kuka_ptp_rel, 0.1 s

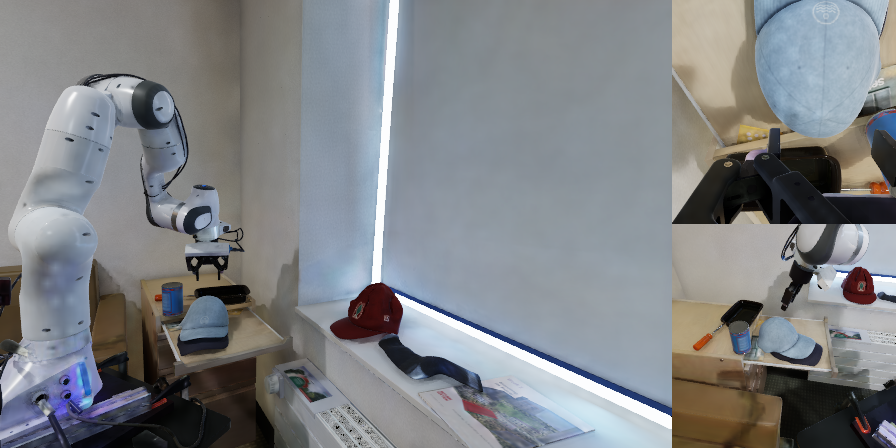R joints -13 17 27 -135 5 166 -36, 561 162 172, 22 20 -95, -67 75 0, 65. Camera -386 -816 546, 89 44 -13, 45 -89 3

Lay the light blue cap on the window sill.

PTP_REL {A1 0.19, A2 0.54, A3 0.01, A4 0.15, A5 -0.28, A6 0.27, A7 -0.12}
GRIP(65.1)
